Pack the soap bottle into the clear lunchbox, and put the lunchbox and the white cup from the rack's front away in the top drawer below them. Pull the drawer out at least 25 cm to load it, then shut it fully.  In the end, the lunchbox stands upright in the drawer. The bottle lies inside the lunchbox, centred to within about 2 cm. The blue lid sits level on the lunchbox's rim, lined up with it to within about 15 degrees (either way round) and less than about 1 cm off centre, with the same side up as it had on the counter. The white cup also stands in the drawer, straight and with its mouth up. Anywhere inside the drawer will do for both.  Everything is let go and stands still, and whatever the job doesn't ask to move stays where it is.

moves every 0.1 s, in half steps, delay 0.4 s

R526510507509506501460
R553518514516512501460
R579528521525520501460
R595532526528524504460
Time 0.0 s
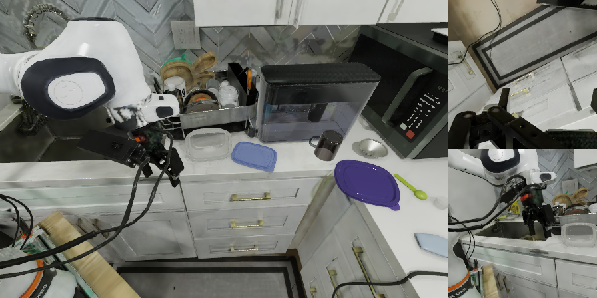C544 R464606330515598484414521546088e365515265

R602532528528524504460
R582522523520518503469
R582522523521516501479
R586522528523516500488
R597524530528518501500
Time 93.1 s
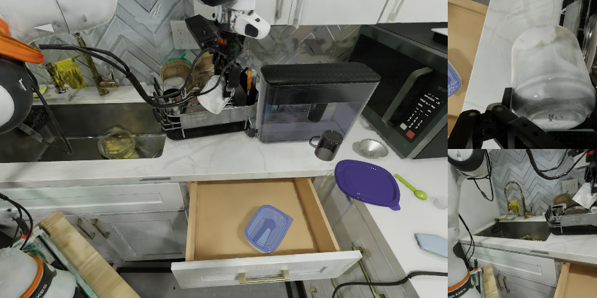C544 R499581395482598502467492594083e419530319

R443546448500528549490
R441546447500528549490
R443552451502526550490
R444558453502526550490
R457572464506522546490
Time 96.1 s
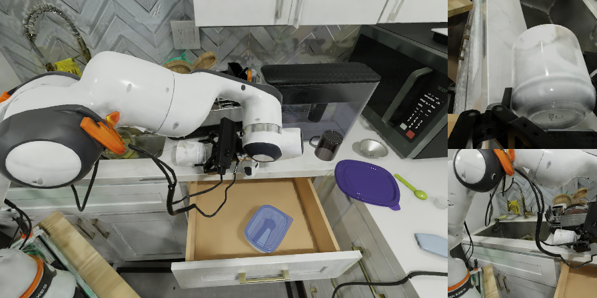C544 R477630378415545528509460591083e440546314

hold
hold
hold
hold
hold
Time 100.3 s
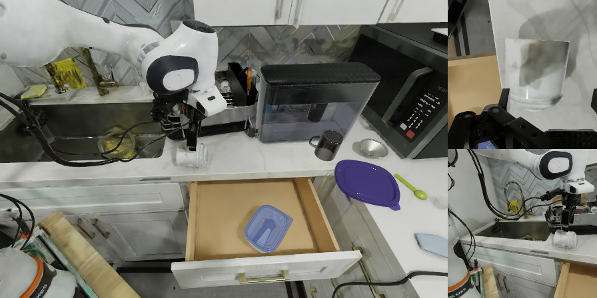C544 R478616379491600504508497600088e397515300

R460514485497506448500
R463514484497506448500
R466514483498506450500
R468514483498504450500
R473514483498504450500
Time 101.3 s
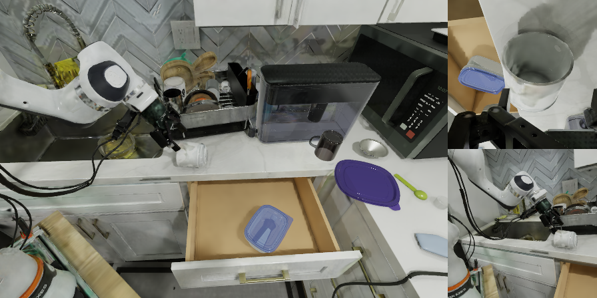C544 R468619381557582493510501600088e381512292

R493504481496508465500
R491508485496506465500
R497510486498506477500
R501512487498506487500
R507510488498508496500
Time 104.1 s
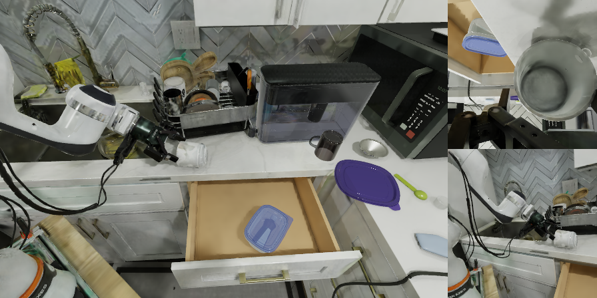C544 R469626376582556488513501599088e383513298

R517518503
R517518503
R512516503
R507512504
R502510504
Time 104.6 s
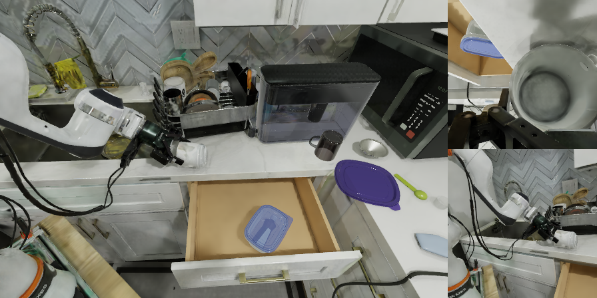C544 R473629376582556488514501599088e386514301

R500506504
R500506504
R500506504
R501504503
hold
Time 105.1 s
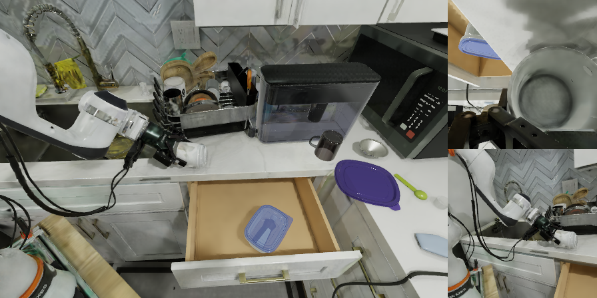C544 R475630376582556488514501599088e388514302

hold
hold
hold
hold
hold
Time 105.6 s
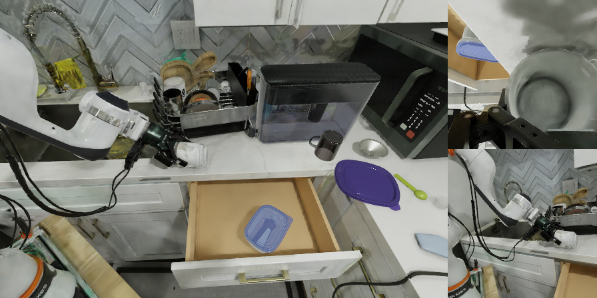C544 R475631377581558490513500599088e389514302

hold
hold
hold
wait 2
R499498497498500499460
R499498497498500499460
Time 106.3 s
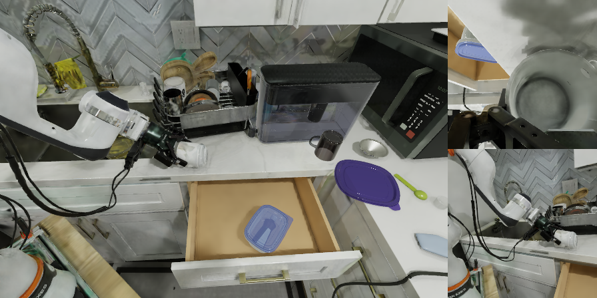C544 R475631377581558490512499599088e389514302

R499498497498500499460
R499498497498500499460
R499498497498500499460
hold
hold
hold
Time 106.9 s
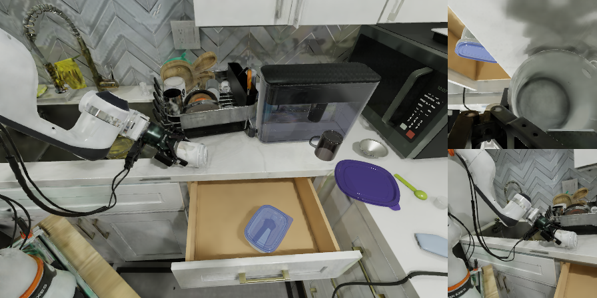C544 R475631377581558490512499599085e388514302

hold
R500482496500500504490
R500466496501500510490
R503446488503500521490
R504428482504500531490
R513422468509500539490
R519424455510500544490
R521434443511498547490
R522444438512498550490
R521450440513496551490
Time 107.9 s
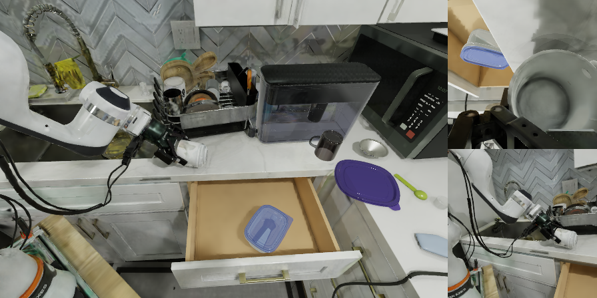C544 R475628375574566489513502599085e386513298

R519452443515496552490
R518452448515496552490
R520452449513498551490
R523462455511498551490
R524472461512498552490
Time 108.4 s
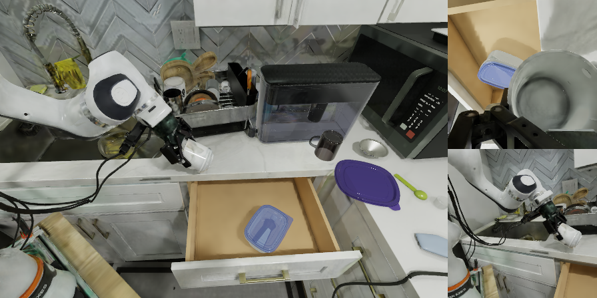C544 R479620363549587490514503599085e380512287

R527496468512498552490
R533520473512500552490
R538538477509500553490
R542550479508500555490
R548554480508500555490
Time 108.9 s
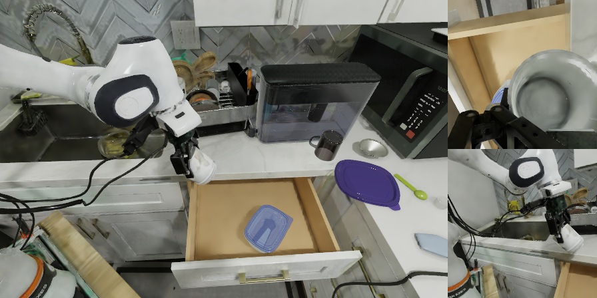C544 R481616350517598496513502599085e382512282

R550554480509500553490
R552560481509502550490
R553568483510502549490
R546578494508502540490
R542586505508502533490
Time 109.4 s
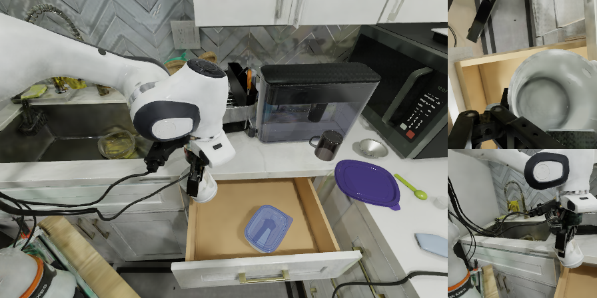C544 R483625341482598501512501599085e395513290

R535584512507502526490
R530584516507502523490
R527576517507502519490
R524566518507502516490
R524556518508504514490
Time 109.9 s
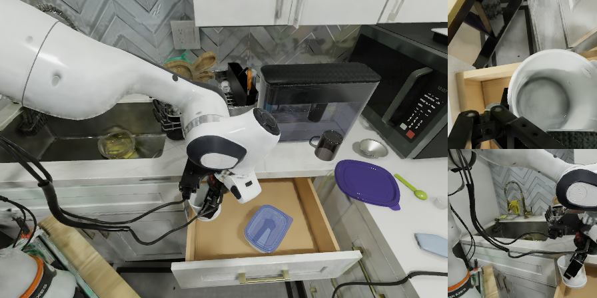C544 R486640335457590503512502599085e413521303

R523534519508504510490
R522526518509504508490
R522518518507504507490
R520514517507506507490
R520514517507506507490
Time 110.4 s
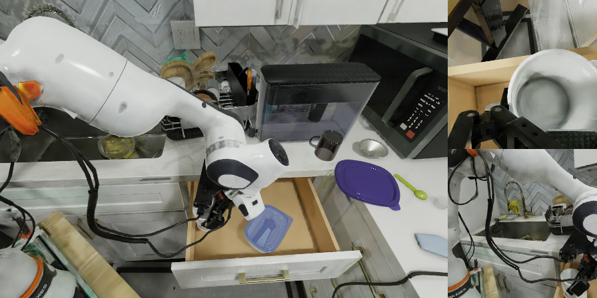C544 R487656335448585503510503599085e424530311

R520514517508506505490
R518514516508506505490
R518512516508506505490
R518512516508506505490
R517506518508506505490
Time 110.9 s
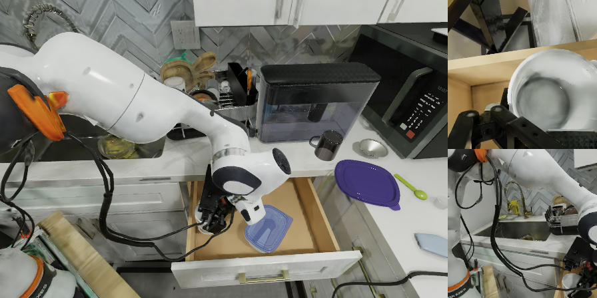C544 R487660335446584503510503599085e428534313

R517500518507504504490
R517496518508504503490
R517492518508506503490
R518492516508506503490
R518492516508506503490
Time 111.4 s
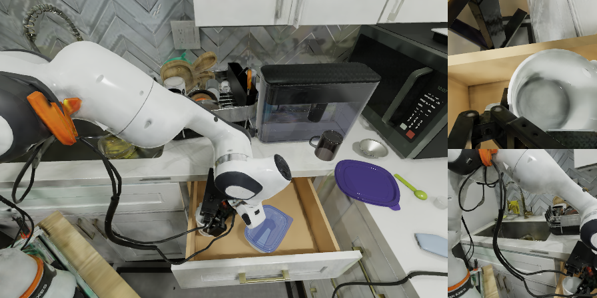C544 R487664335444583503510503599085e430536314

R516494512506504501490
R512496507
R504500505
hold
hold
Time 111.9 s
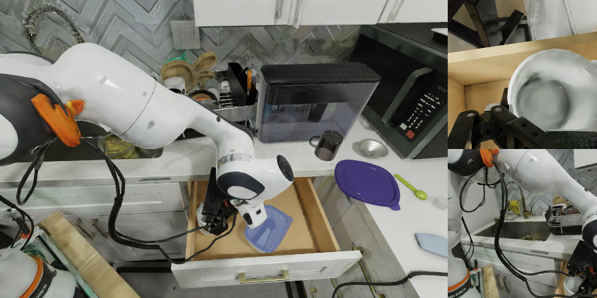C544 R488664337443582506512501599085e431537314

hold
hold
hold
hold
R500518500
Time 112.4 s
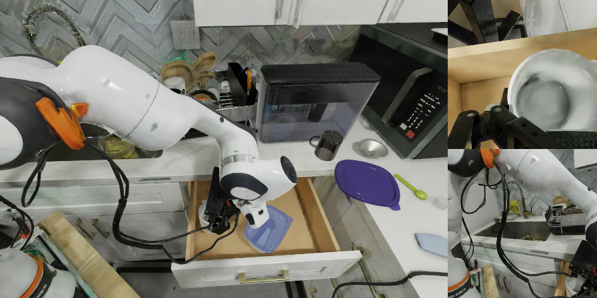C544 R489664337443582507512500599085e432538314

R500540500
R502556501
R504564500
R507562500
R511548502
R511538502
R512530503
R511526502
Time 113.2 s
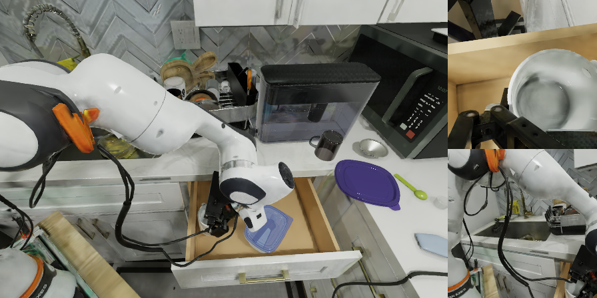C544 R488670337442581507512500599085e434540315

R511526502
R511526502
R510528499
R510526499
R510520499
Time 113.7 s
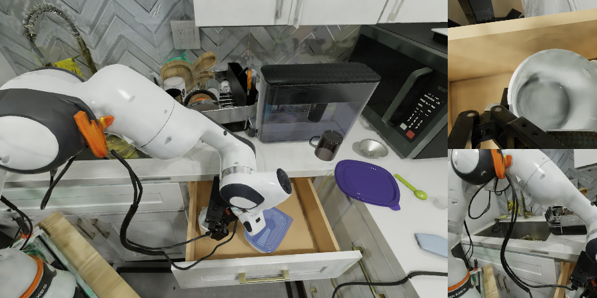C544 R488675338442581506512501599085e436544317

R509514501
R509510501
R509508501
R507506500
R504504500
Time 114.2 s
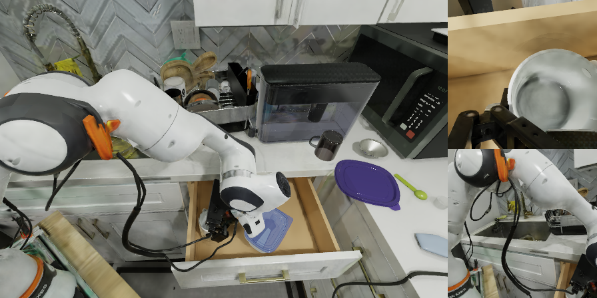C544 R488679337442581506512501599085e437545317

hold
hold
hold
hold
R498500499500500500514
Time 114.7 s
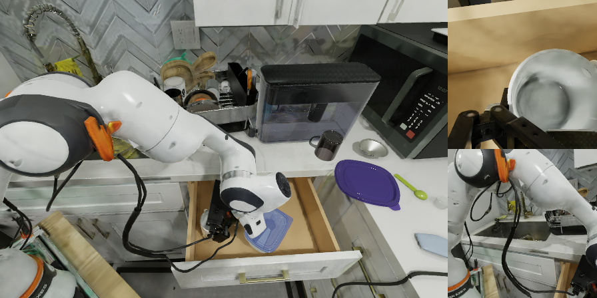C544 R490679338443582507512500599085e438546317

hold
hold
hold
hold
hold
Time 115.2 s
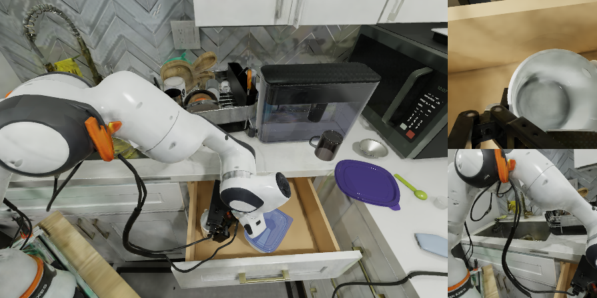C544 R490680338443582507512500599086e438546317

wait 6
R508486498
R519474496
R535452493
R546432491
R551414478501498503500
R553404464502496501500
R552394438506492499500
R549388417508490498500
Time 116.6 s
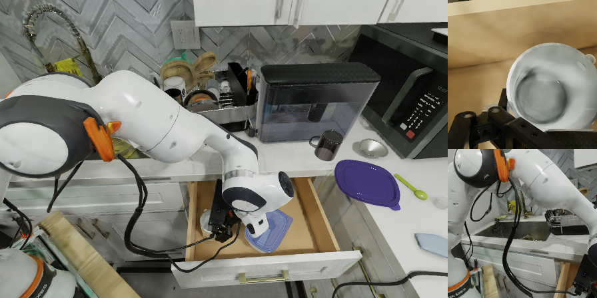C544 R493677338444583508513499599088e438545316

R546386399511488497500
R545386389514486497500
R539408392511486497460
R533432405508488498460
R525456422506488499460
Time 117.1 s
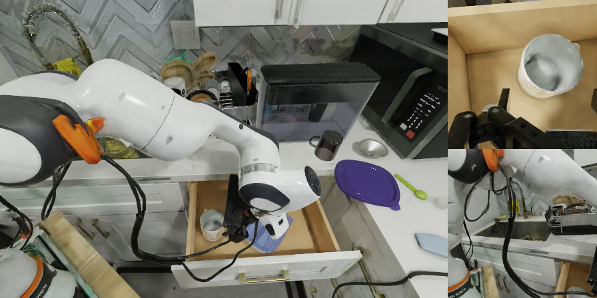C544 R502663332445583512512494599088e438543312

R520472437503490499460
R509482459499490502460
R509486463498490503460
R509490466496492502460
R511492464496492502464
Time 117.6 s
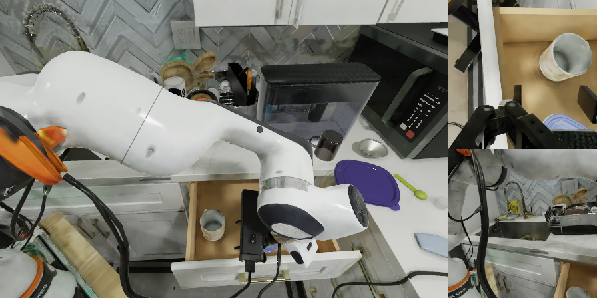C544 R511647314448583519507482598065e438538302

R511494464495492504474
R508496465495492504483
R509498466495492504493
R508498468495494504500
R510498469495494504500
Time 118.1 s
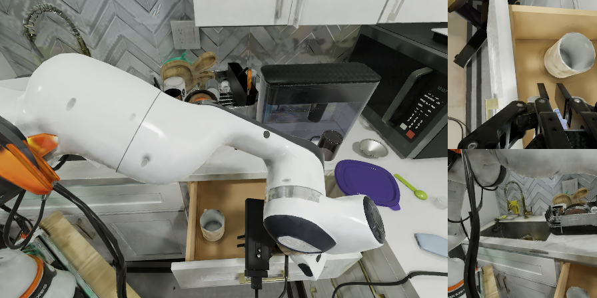C544 R513644309449584521505478597012e439538299

R508500472495494504500
R507500478492494505500
R503502483492494505500
R501502487492494505500
R501502487492494505500
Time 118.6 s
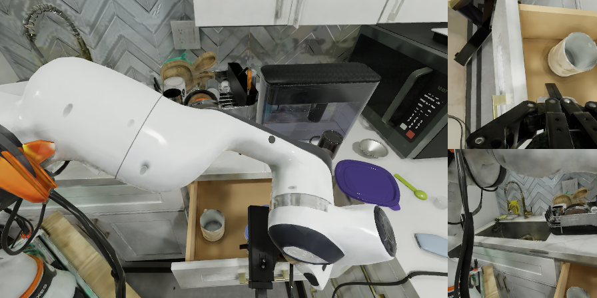C544 R515643305450583522504476597000e439539298

R501502487492494505500
R502502489493496503500
R503502492496498502500
R500500496
R501500498
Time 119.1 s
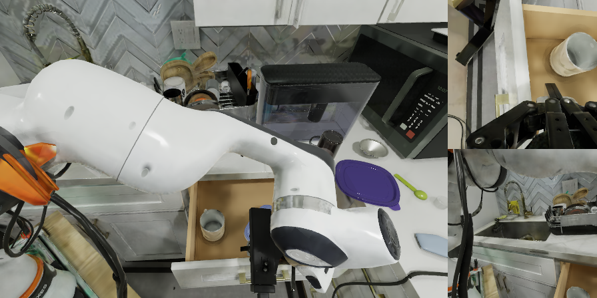C544 R515643304449583521503477597000e440540297

hold
hold
hold
hold
hold
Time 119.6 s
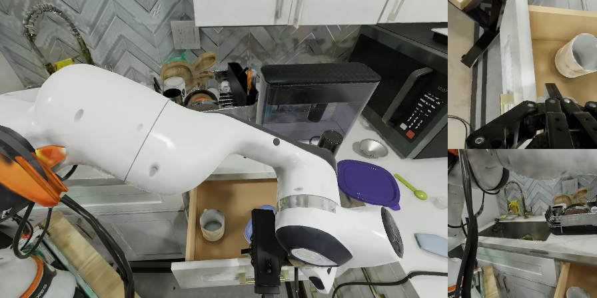C544 R515644302447583519502479598000e441541298

hold
R511502474506498499500
R526506448512494496500
R523506451512494496500
R531520439517492496500
R537530436520492494500
R541536441523490493500
R541558457525492494500
R538576477526492493500
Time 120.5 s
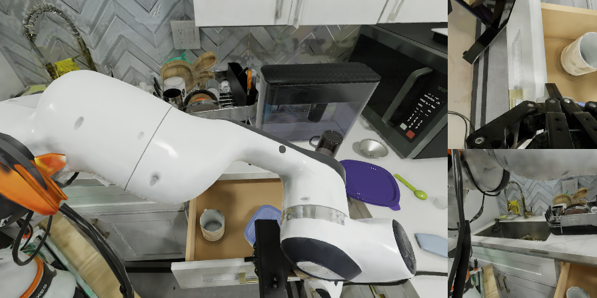C544 R517644297448583520499476597000e443543296

R534584491525492494500
R533594504523494493500
R533600511520496491500
R533602516521496489500
R530602523518498490500
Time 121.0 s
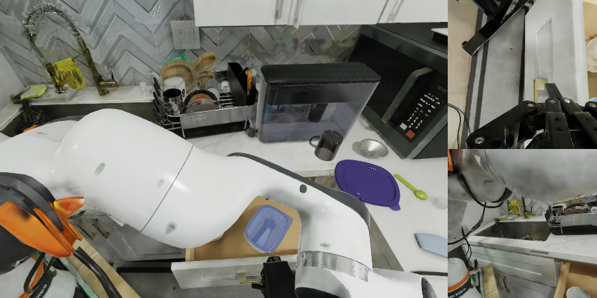C544 R521652285449582525493467594000e449550290

R529600530515500491500
R526572526512502491500
R524552541510502492500
R522536551507504493500
R521520576507504493500
